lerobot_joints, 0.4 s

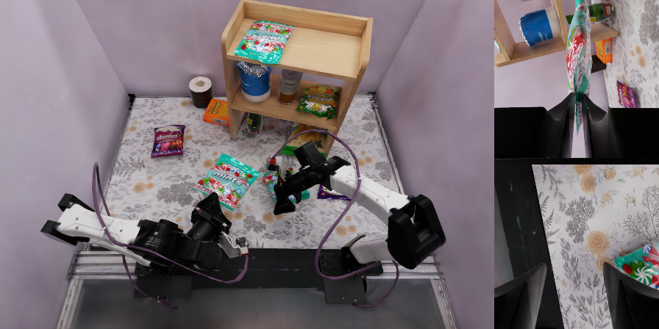R joints 32 78 51 -36 -46 -22, 169 -65 118, -13 76 -64, 88 -21 -43, 62. L joints -105 48 49 -50 -65 47, 122 118 269, 82 -49 -31, -23 23 -95, 7. Camera -177 21 951, 51 1 -86, 0 -100 -2
{"right_j1.pos": 32.2, "right_j2.pos": 78.5, "right_j3.pos": 50.8, "right_j4.pos": -36.4, "right_j5.pos": -45.9, "right_j6.pos": -21.9, "right_grip.pos": 69, "left_j1.pos": -104.7, "left_j2.pos": 48.5, "left_j3.pos": 48.8, "left_j4.pos": -49.7, "left_j5.pos": -65.5, "left_j6.pos": 47.3, "left_grip.pos": 8}

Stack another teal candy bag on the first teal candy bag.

{"right_j1.pos": 29.8, "right_j2.pos": 69.8, "right_j3.pos": 42.3, "right_j4.pos": -23.8, "right_j5.pos": -40.7, "right_j6.pos": 3.2, "right_grip.pos": 76, "left_j1.pos": -96.5, "left_j2.pos": 49.4, "left_j3.pos": 56.2, "left_j4.pos": -39.8, "left_j5.pos": -60.1, "left_j6.pos": 61.5, "left_grip.pos": 0}
